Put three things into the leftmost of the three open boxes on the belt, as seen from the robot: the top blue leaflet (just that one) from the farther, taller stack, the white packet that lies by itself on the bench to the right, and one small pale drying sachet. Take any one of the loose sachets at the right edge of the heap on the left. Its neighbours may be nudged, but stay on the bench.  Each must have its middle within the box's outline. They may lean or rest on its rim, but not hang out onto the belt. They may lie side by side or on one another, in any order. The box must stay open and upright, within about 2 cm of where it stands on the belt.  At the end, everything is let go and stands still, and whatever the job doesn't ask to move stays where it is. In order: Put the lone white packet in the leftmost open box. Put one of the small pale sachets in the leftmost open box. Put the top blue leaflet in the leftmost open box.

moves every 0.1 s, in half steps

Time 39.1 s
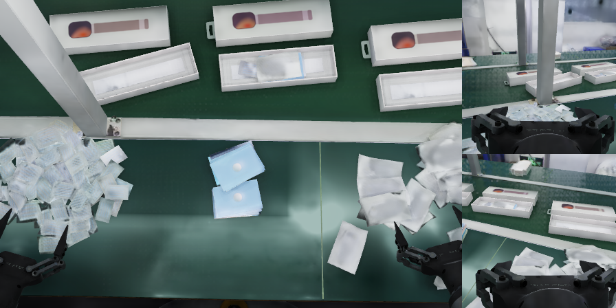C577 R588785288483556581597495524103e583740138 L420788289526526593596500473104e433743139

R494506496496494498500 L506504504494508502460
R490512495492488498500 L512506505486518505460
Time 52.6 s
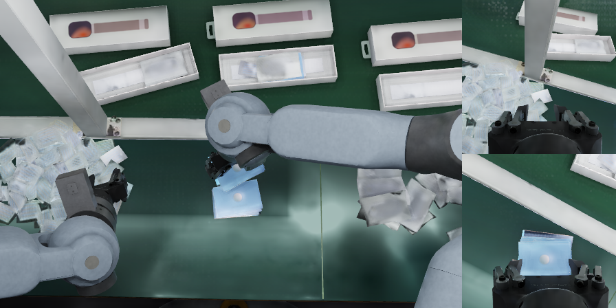C577 R508805311501600503589498545073e587691291 L447792307491584554596494527042e373689251

hold
hold
R500506500
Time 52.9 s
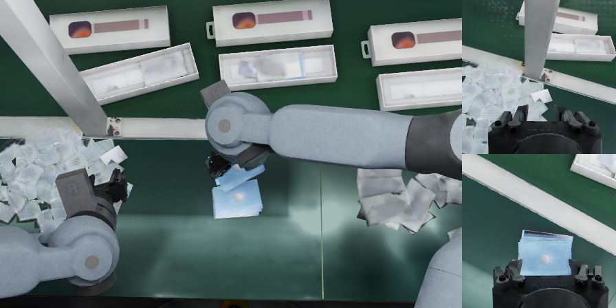C577 R508805311501600503589498545073e587691291 L447792307491584554596494527042e373689251

R498512500500504500500
R498512498
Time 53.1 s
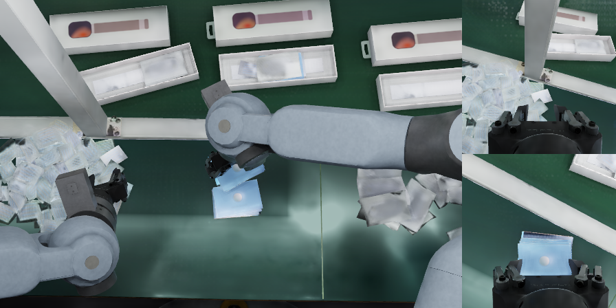C577 R508806312501600503590498544073e586691291 L447792307491584554596494527042e373689251

R500508498
R500506500
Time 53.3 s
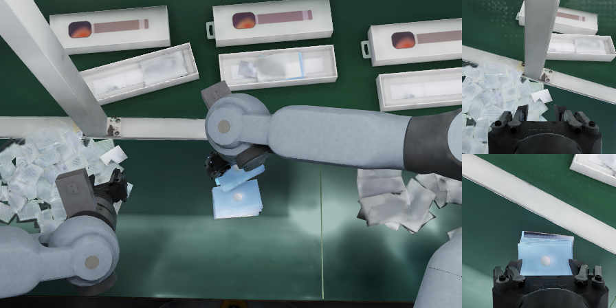C577 R508806312501600503590498544073e586692291 L447792307491584554596494527042e373689251

R500508500
R500508498
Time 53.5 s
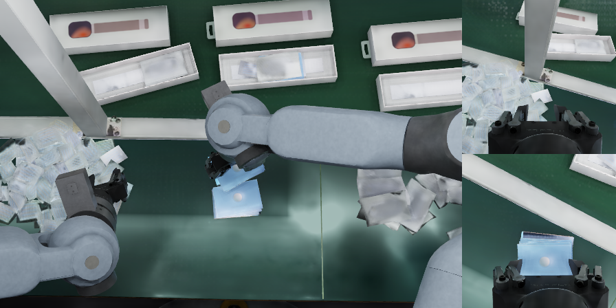C577 R508807312501600503590498544073e586692291 L447792307491584554596494527042e373689251

R500508498e492490502
R500508498e492488502
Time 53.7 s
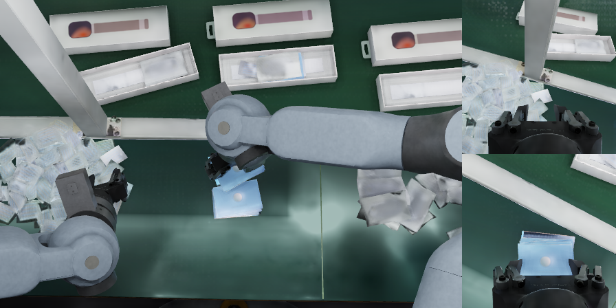C577 R508808311501600503590498544073e586691291 L447792307491584554596494527042e373689251

R500506500
R500500500
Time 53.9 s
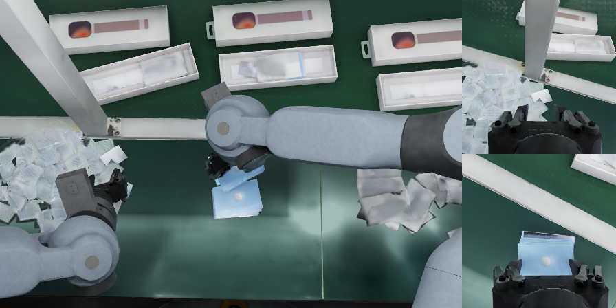C577 R508808311501600503590498544073e585691292 L447792307491584554596494527042e373689251

hold
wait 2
R500502500500500500525
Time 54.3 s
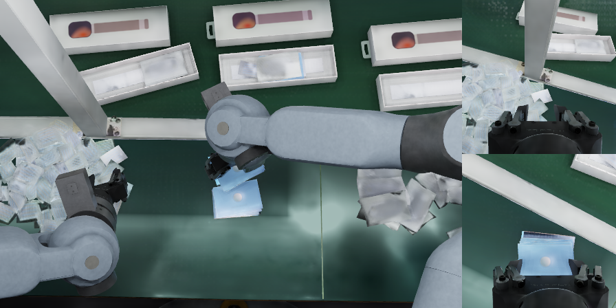C577 R508808311501600503590498544076e585691292 L447792307491584554596494527042e373689251

R500502500500500500525
R500504500500500500517
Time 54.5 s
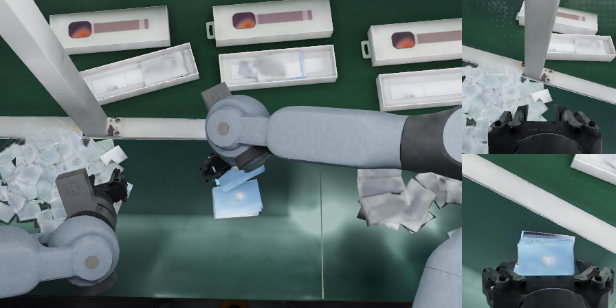C577 R508808311501600503590498544095e585691292 L447792307491584554596494527042e373689251

R500506500
R500506498
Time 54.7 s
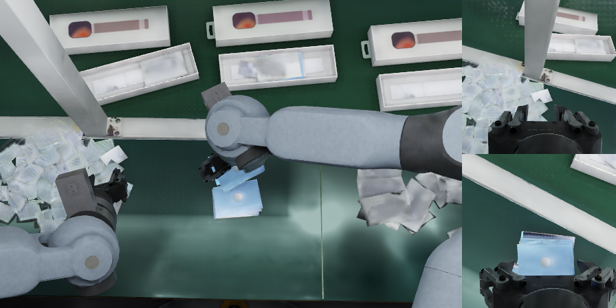C577 R508808311501600503590498544097e585691292 L447792307491584554596494527042e373689251

R500504498
hold
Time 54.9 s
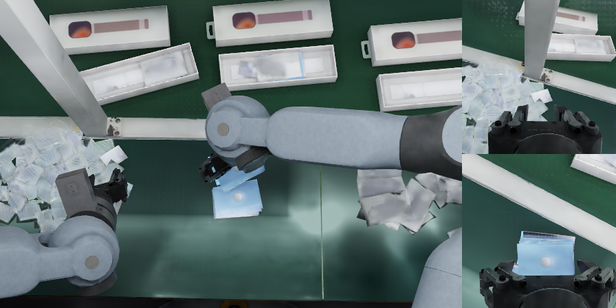C577 R508808311501600503590498544097e585691292 L447792307491584554596494527042e373689251

hold
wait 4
R500500500500500500486
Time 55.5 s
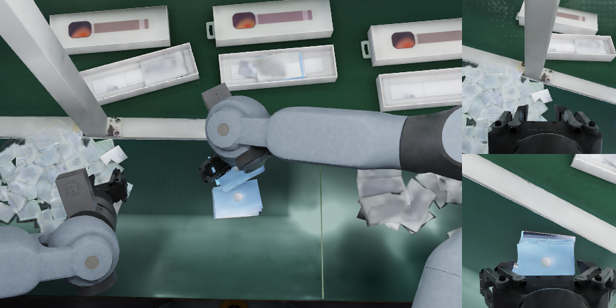C577 R508809311501600503590498544096e585691292 L447792307491584554596494527042e373689251

R500500500500500500486
R500500500500500500490
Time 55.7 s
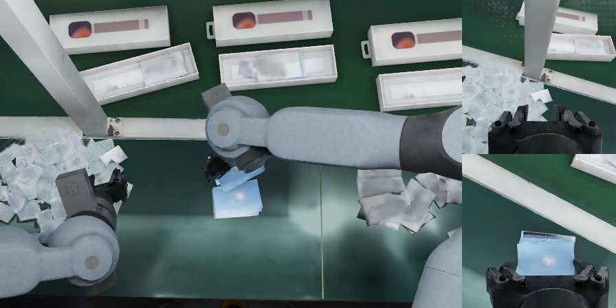C577 R508809311501600503590498544086e585691292 L447792307491584554596494527042e373689251

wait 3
R500494502
R498488502
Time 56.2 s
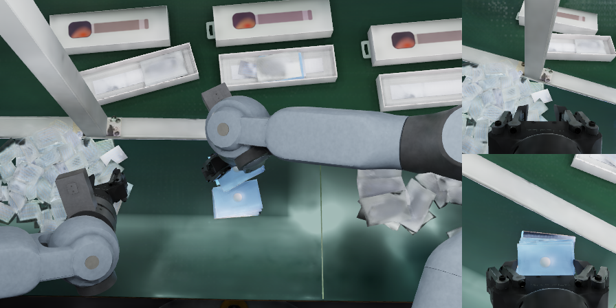C577 R508808311501600503590498544086e585691292 L447792307491584554596494527042e373689251

R496484506
R493482510
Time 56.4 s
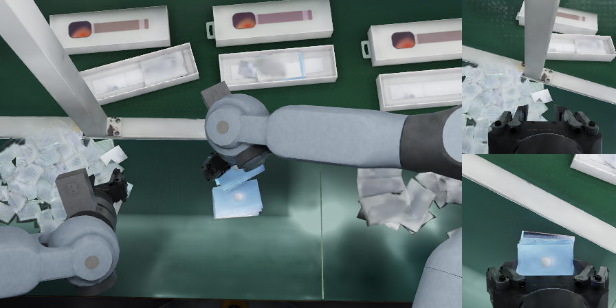C577 R508807311501600503590498544086e585690292 L447792307491584554596494527042e373689251

R494488508
R498494506
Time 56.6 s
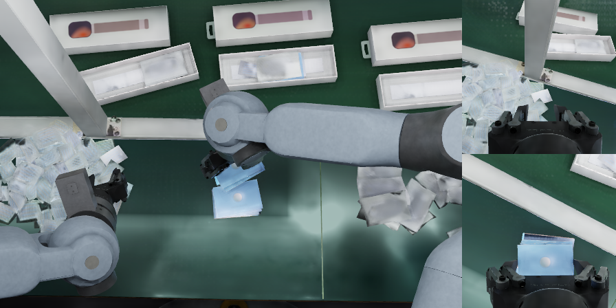C577 R507806312501600503590498544086e585690292 L447792307491584554596494527042e373689251

R500496502
R498496502
R498496502
R498496502
hold
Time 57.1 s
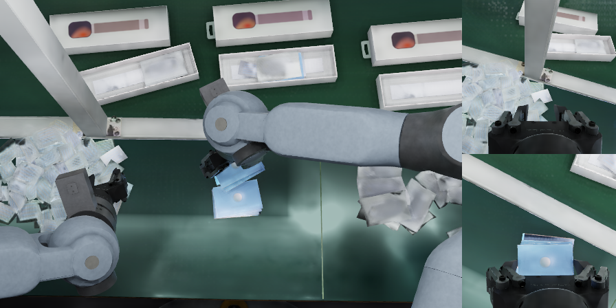C577 R507806312501600503590498544086e584690292 L447792307491584554596494527042e373689251

hold
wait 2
R487484521500502502500
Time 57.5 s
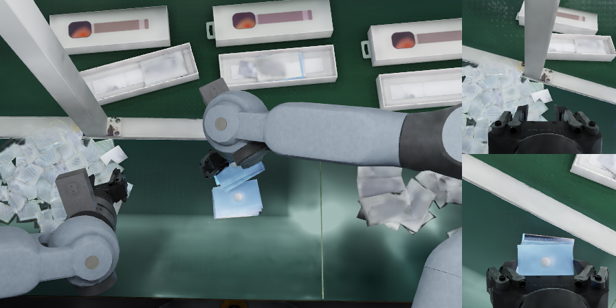C577 R507806313501600502590498544086e584689292 L447792307491584554596494527042e373689251

R474468541502504506500
R448462581507510512500
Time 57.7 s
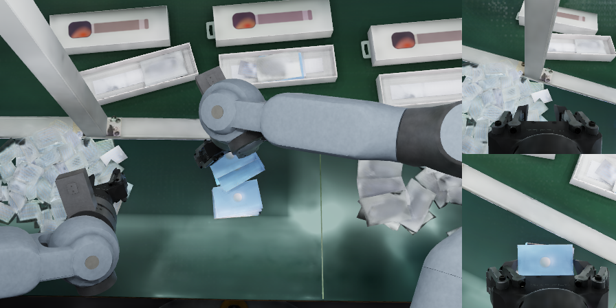C577 R503802318498600504591500542086e582688292 L447792307491584554596494527042e373689251

R433470599509514516500
R424484614511516519500
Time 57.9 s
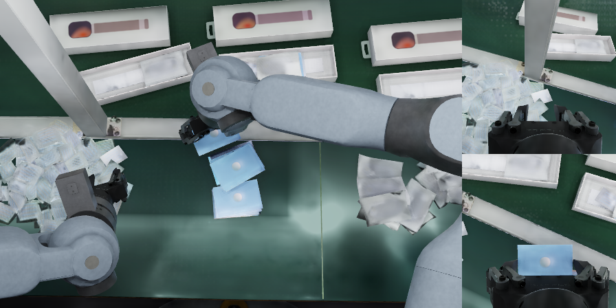C577 R495799329492599508592505538086e579689294 L447792307491584554596494527042e373689251

R426498616509518520500
R426504616509518520500
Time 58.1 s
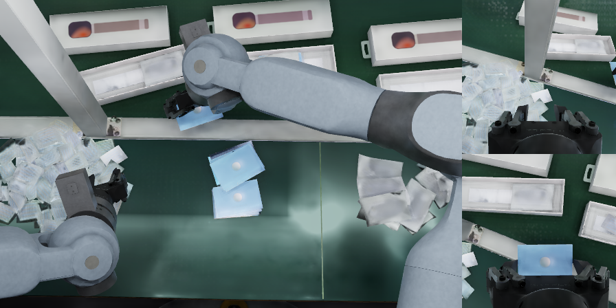C577 R487799340485598512594511533086e574693295 L447792307491584554596494527042e373689251

R426504620511518519500e449554513
R433514611509514514500e436556509
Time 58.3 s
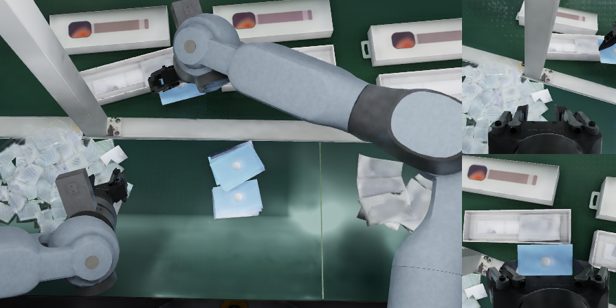C577 R479799352480596516595515528086e567698296 L447792307491584554596494527042e373689251

R441524601504510510500
R465536568502506504500
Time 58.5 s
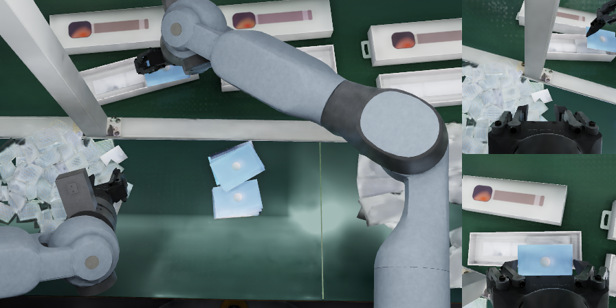C577 R472801361477596518595518527086e560702297 L447792307491584554596494527042e373689251

R490548541
R507542516
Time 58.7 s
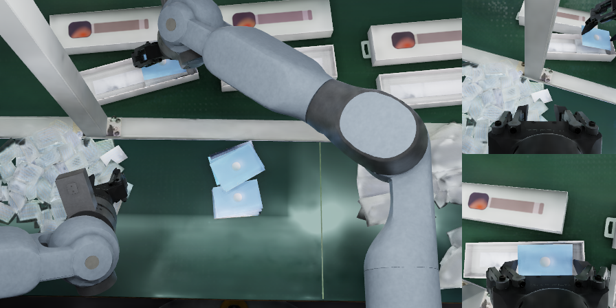C577 R471805364477595519595518526086e555703297 L447792307491584554596494527042e373689251

R508528504e498518498
R504512502500500500510e504514500
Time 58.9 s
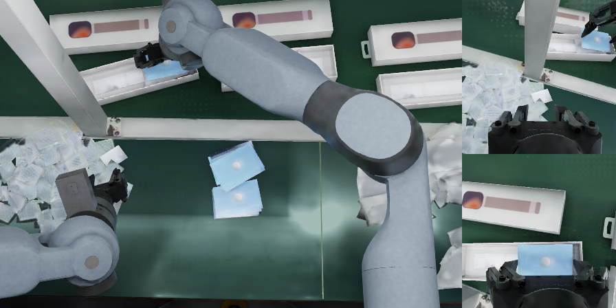C577 R472807364477596519595518526087e555704297 L447792307491584554596494527042e373689251

R502508498500500500510
R504504500500500500508
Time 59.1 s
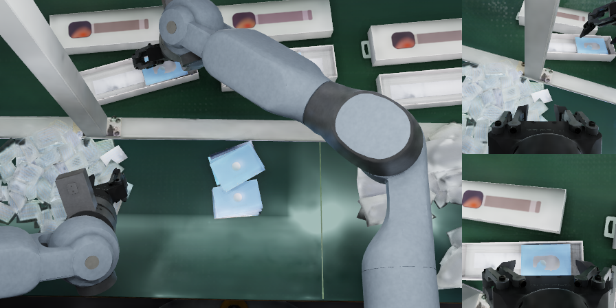C577 R472808364477596519595518526094e555704297 L447792307491584554596494527042e373689251

hold
R502504502
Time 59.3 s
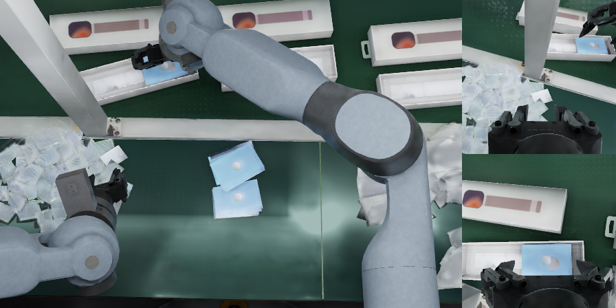C577 R472808364477595519595518526095e555704297 L447792307491584554596494527042e373689251

R504504502
R502502500
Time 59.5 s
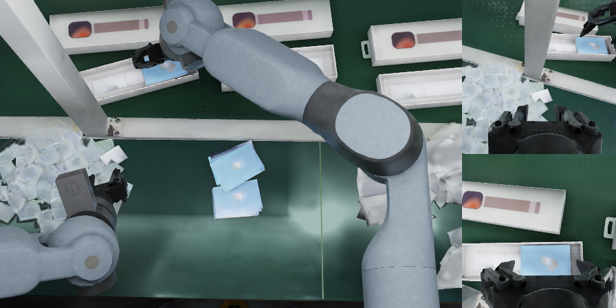C577 R472808364477595519595518526095e555704297 L447792307491584554596494527042e373689251

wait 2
R506474494
R510446492
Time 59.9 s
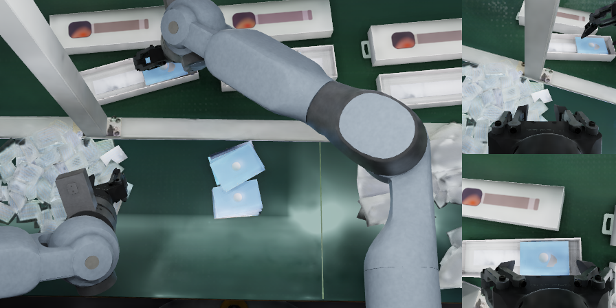C577 R473805363477596518595518525095e557703297 L447792307491584554596494527042e373689251

R536424468
R563424441
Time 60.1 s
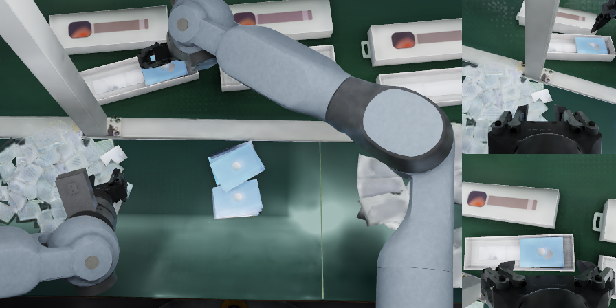C577 R479798360477596519595518525095e565698296 L447792307491584554596494527042e373689251

R571446430e615472480
R555464429e595488477
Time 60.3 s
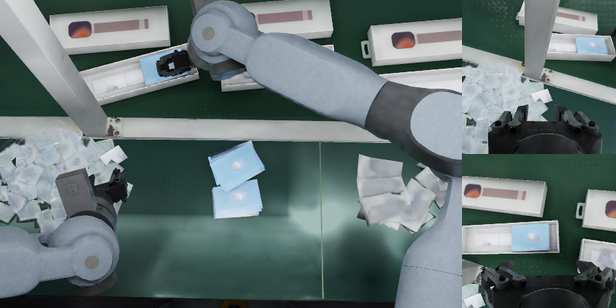C577 R486793353478596519595517525095e576695295 L447792307491584554596494527042e373689251

R533480446
R520486467
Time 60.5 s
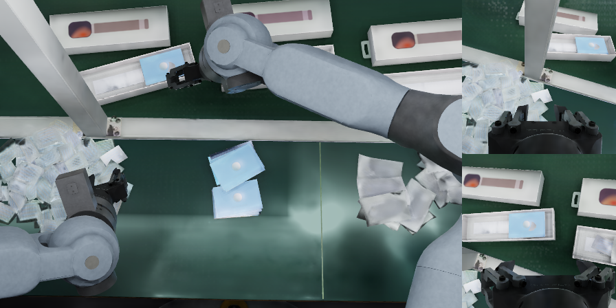C577 R490792349477596518595518525095e582694293 L447792307491584554596494527042e373689251

R507490486
R502494496
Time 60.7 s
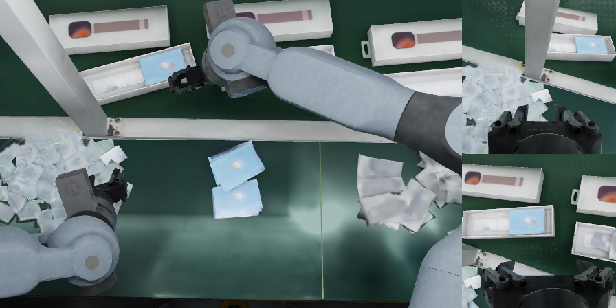C577 R491791347477596518595518526095e584693292 L447792307491584554596494527042e373689251

R498496502
R498496504
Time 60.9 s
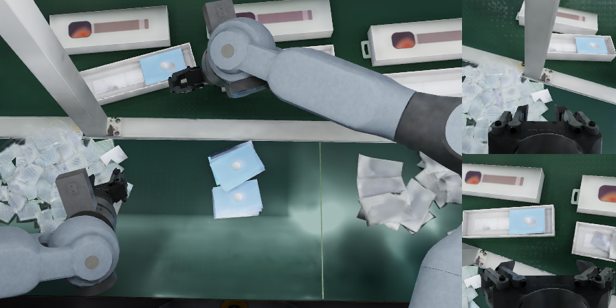C577 R491791347477596518595518526095e584693292 L447792307491584554596494527042e373689251

R498496502
R498496502
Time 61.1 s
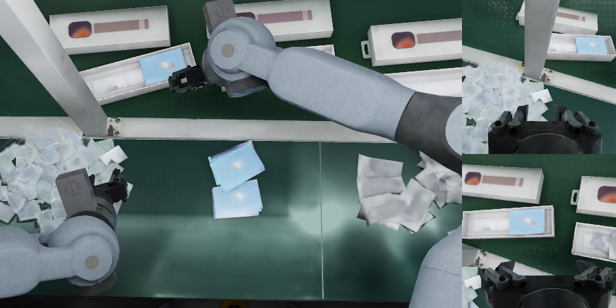C577 R491791347477596518595518526095e584693292 L447792307491584554596494527042e373689251

hold
hold
